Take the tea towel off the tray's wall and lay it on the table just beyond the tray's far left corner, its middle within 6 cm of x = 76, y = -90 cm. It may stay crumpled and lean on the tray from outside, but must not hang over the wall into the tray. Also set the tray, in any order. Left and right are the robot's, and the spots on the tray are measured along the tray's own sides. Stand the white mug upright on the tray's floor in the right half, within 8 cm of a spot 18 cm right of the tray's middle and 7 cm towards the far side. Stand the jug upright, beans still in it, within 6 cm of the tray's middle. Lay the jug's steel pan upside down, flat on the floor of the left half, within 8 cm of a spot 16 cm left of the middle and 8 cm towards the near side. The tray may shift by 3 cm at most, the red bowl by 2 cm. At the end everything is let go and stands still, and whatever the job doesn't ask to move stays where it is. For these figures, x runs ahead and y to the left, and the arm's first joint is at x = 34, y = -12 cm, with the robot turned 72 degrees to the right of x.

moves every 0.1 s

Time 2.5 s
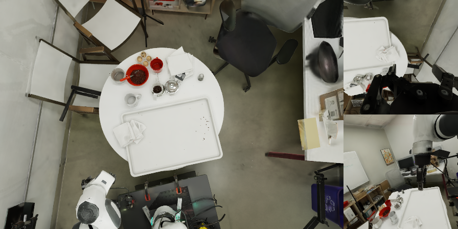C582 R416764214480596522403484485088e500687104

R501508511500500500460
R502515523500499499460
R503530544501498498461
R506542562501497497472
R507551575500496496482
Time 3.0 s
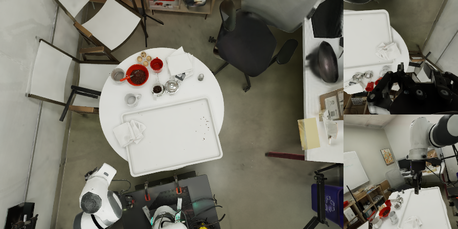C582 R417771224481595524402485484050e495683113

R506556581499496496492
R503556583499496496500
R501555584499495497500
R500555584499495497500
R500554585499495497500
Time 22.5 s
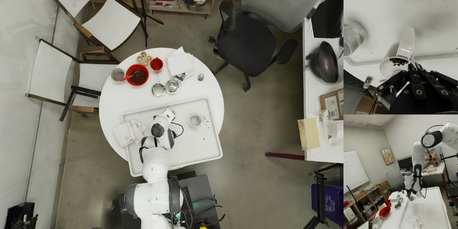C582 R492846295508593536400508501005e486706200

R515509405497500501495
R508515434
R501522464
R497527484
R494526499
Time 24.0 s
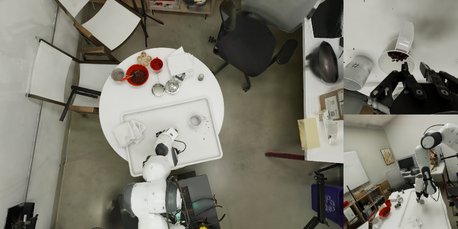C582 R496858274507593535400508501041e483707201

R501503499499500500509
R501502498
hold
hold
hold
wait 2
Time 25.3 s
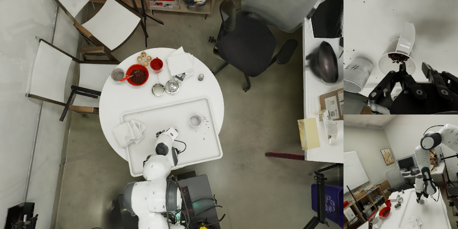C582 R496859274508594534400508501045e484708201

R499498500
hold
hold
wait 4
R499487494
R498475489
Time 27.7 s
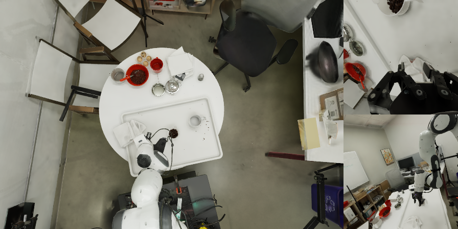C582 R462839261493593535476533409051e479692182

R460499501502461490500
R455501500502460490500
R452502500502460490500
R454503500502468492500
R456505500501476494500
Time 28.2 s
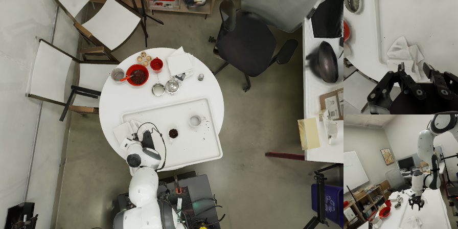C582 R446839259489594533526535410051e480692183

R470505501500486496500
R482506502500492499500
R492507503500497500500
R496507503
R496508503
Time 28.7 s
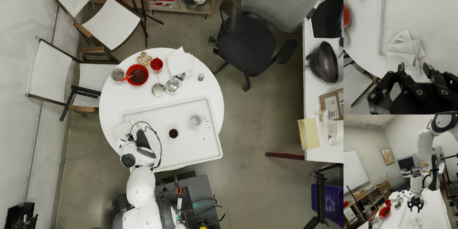C582 R441839259489594532536534413051e479692183

R496507503
R496507503
R496505502
R496503501
R496501500
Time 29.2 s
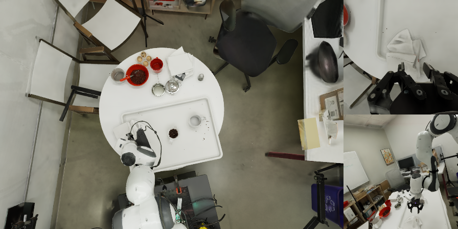C582 R440841259489594532536533413051e479694185

R497499500
R498498499
R499498499
hold
hold
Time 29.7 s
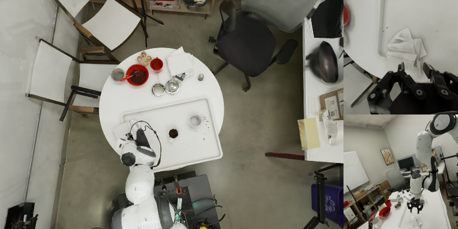C582 R439841259488594532535534413051e478694185

hold
hold
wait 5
R499508502
R497517506
R494528509
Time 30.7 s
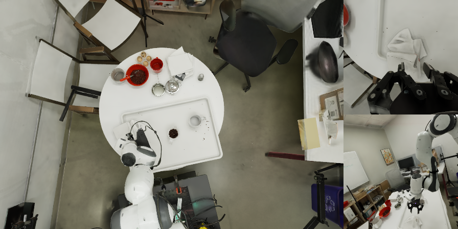C582 R440841260488594532535534413051e476695186

R491537512
R491537513
R492534513
R494529512
R496526512
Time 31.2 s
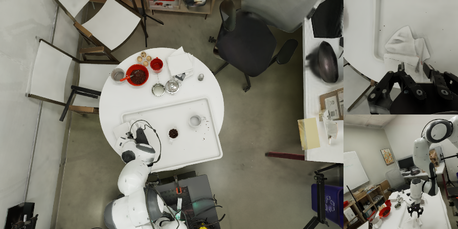C582 R438851262488594532535534413051e468702191

R497519510
R497514508
R498510506500500501460
R498508505500500501460
R499507504500500501460
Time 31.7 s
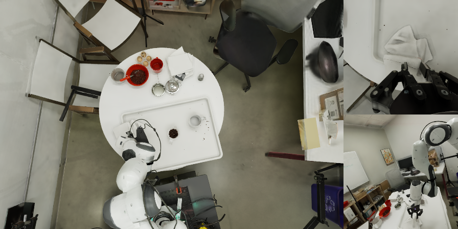C582 R437853263487594532536534413032e466705193

R499507503500500500463
R499505503500500500473
R499503502500499500482
R500501501500499500486
R500501500500499500486
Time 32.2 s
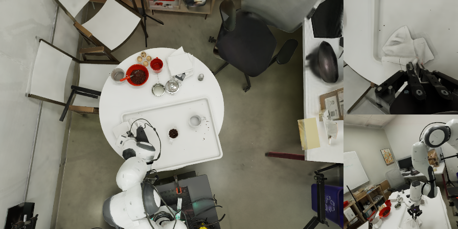C582 R437855264487594532535534413014e465706194

R500501499500499500486
hold
hold
hold
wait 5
R500485499
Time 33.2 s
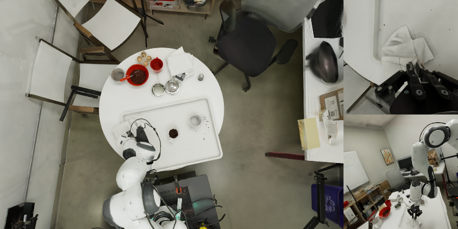C582 R437855264487594532536535413014e467705194

R500471499
R501447499
R504425499
R504411510
R504407518501499497490
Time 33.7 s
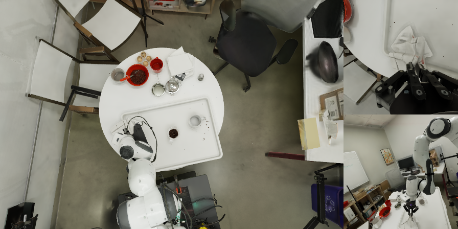C582 R433838268483593531534535413013e482698191

R496430536501498495490
R487455551501497495490
R478479566500498497490
R470493579500498499490
R466501588
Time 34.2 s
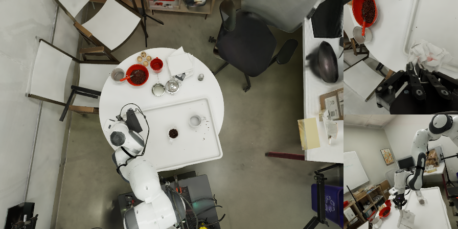C582 R427822288486593533538536415013e488697190

R464505593500498500490
R462505595
R461504596500498500490
R462506595
R463509595500499501490
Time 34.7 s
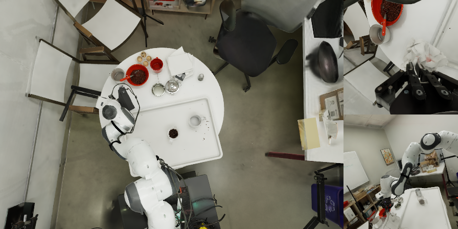C582 R414824318484593533541537416013e483717208

R472529574
R481547555
R493559531
R502562515
R506556503
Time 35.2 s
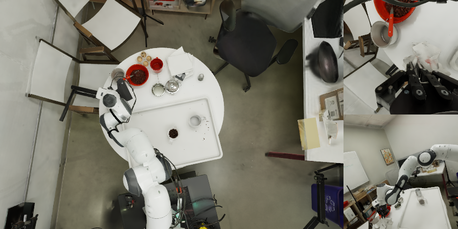C582 R409842332482593532540537416012e476741217

R507550496
R505541493
R506531495502501497490
R506519497501501497535
R506513497501501497535
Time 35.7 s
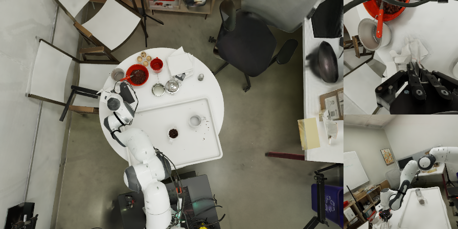C582 R409853331481593533541538417017e475747218

R506510498500502497533
R505506499501502498524
R503502500501502498514
R502501500501502498505
hold
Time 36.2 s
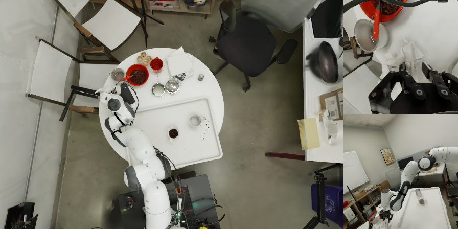C582 R410856330483593533541537417046e475748218

hold
hold
R502499500
R502499500
R502499500
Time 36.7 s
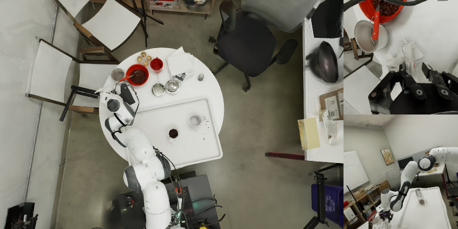C582 R410856330484593534540537416046e475748218

hold
hold
hold
hold
hold
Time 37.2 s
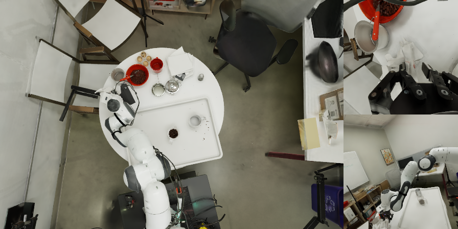C582 R410856330484593534540537416046e475748218

hold
hold
hold
hold
hold
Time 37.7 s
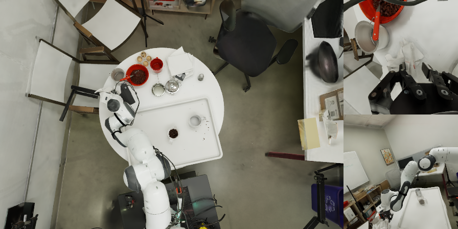C582 R410856330484593534540537416046e475748218

hold
hold
hold
hold
hold
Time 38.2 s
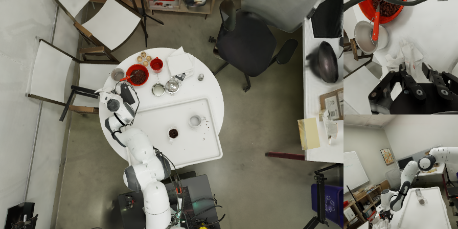C582 R411856330484593533541537416046e475748218

hold
hold
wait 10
R502486494
R504472489
R515454485499507502491
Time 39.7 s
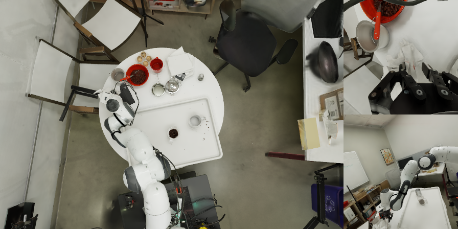C582 R411853329484593533540537416044e476745217

R526439482499514504491
R537450489498526507494
R545467496497535509500
R547487502497541510500
R544500507497543511500
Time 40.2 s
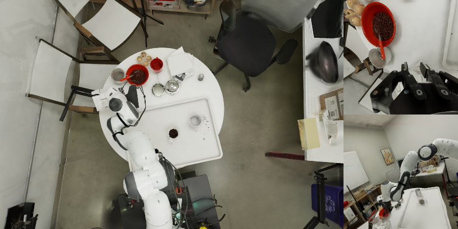C582 R425839329491593534504535406037e479729214

R539505511498544512500
R535505514499544512500
R531504516499543512500
R530502518499542511500
R527501519500540511500
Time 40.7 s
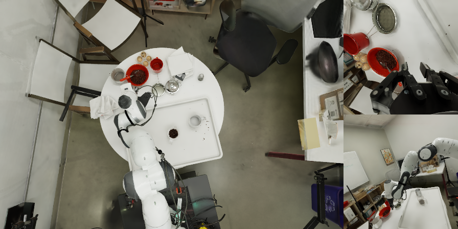C582 R442842333499594533448528419037e479729213

R526503520499538510500
R528508521499539510500
R531514523498541510500
R536527527498540510500
R540539530499538509500
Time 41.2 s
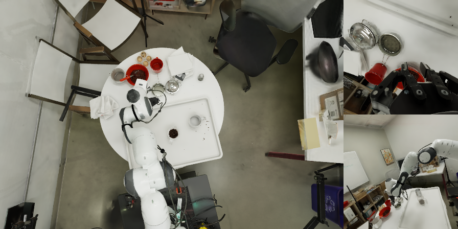C582 R459844337505596529412518456037e480733215

R533544529500528507500
R525545527501519506500
R510533521501510504500
R500520517501505503500
R494509514501502502500
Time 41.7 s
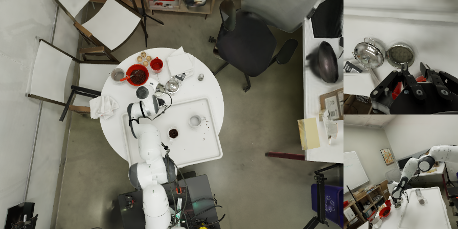C582 R469856342507596527404514476037e481745219

R491504511
R491503509
R491504507
R492505506
R494504505
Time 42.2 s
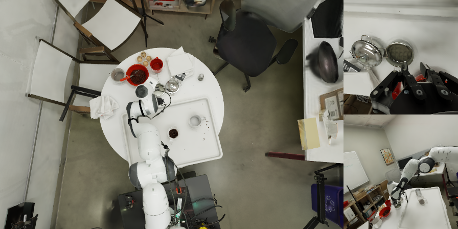C582 R467857344507596527404513477037e481748219

R497502504
R499500502
R500498501
R501498499
R501498499
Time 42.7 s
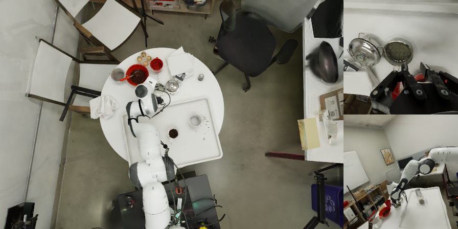C582 R467857345506596528404513477037e481750219

R501499498
R501499498
R501499498
R501499498
R501499498
R500499498
R500499498
R500499498
R501499498
R501499498
R501513502504499501500
R500527507509499503500
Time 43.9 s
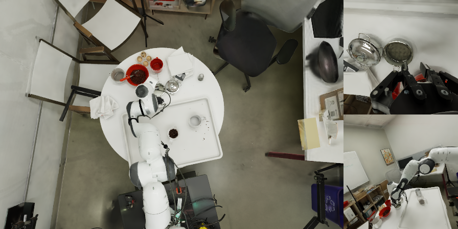C582 R467858345505596528404512476037e481750219

R501534509509499503500
R502539509508499502500
R501536509505499501500
R500530511505499501500
R499518514505499501500
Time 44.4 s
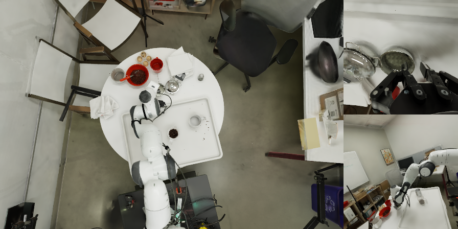C582 R468869344504595532404512476037e482756220

R498510514505500501500
R498505514504500501500
R498503513504500500500
R497503511504500500463
R498505509503500500463
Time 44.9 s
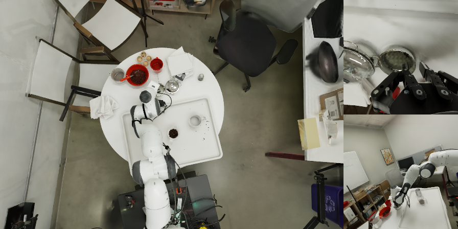C582 R468870346503594533404512476028e482759220

R498505508503500500466
R498503507503500500477
R498501506502500500487
R499500503501500500492
R500500500500500500492
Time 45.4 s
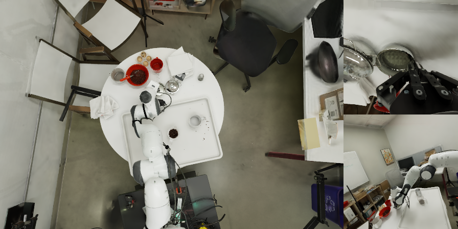C582 R467871348503593536404512477007e482763220

R500500499500500500493
R500500498
R500500498
R500500498
R500500498
R500500498
R500500498
R500500498
R500500498
R500500497
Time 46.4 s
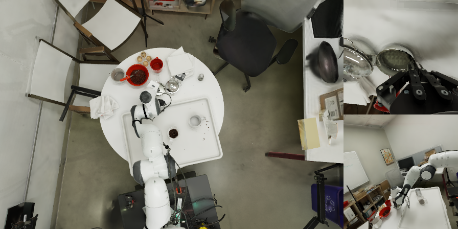C582 R467871348503593536404512477007e482763220

R500500497
R500500497
R500500497
R501500497
R501500497
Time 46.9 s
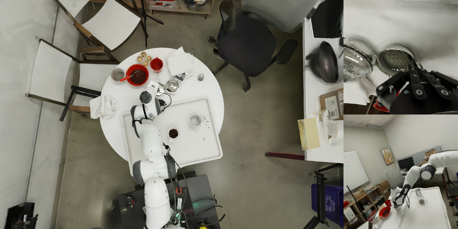C582 R467871348503593537404512476007e482763220

R501500498
hold
hold
hold
hold
R492496495
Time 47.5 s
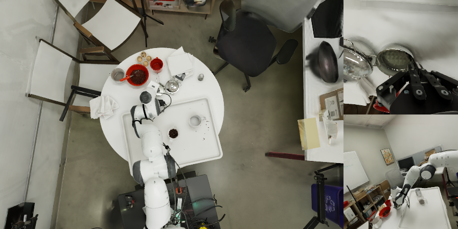C582 R467871348503593536404512476007e482761220

R483491490
R479479488
R479466490
R489447485501493499493
R499433478501487499493
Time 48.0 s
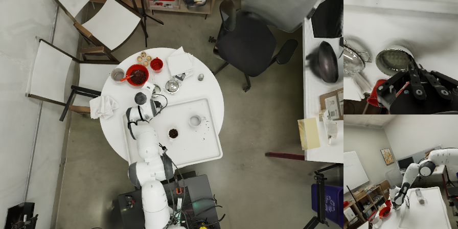C582 R460865343502594535404512474007e480752219

R507444460501474499493
R509460443500463500493
R510477430500456501493
R510487424501453501493
R509488426502452501493
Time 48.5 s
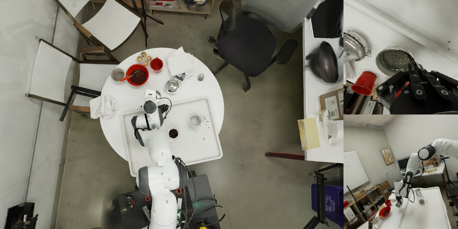C582 R463856323486595530426510434007e495729214

R508486430503452501493
R508483434504452501493
R509482439505452502493
R511483442505453502493
R514484444505454501493
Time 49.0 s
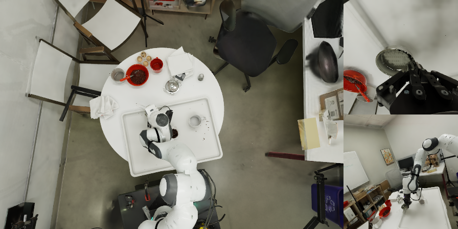C582 R464856293469594514478507403007e518721206

R515487447505454501493
R516489449505454501493
R515505465505463501493
R514521481506472501493
R510529501506484501493
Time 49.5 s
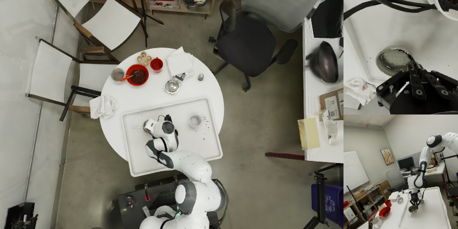C582 R467860268465594497528507404007e532720199

R506533515505492501493
R506528526505498501493
R507523533506500501493
R507513537507501501493
R508506538507501500493
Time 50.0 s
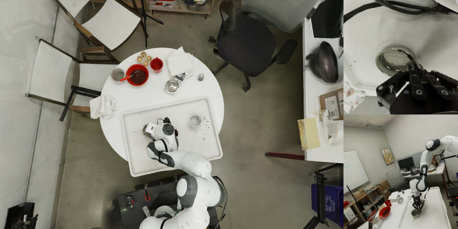C582 R466869264464593493533506406007e533727202

R509502537507502500493
R510501536507502500493
R510501535507502500530
R510501535507502500530
R509500531506502500529
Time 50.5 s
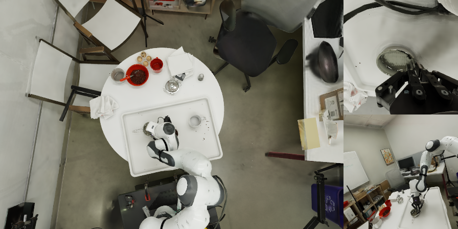C582 R467870268464593496533509406016e533728202

R507500524504501500525
R505499516503501500515
R503499508501501500506
R501499502
hold
